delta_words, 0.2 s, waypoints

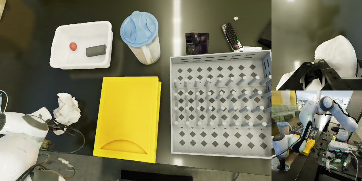R -628 854 58, 0 100 1, -100 0 6, 42. Camera 906, -23 94 26, 97 24 0

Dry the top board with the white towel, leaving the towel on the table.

R right 0 close 40
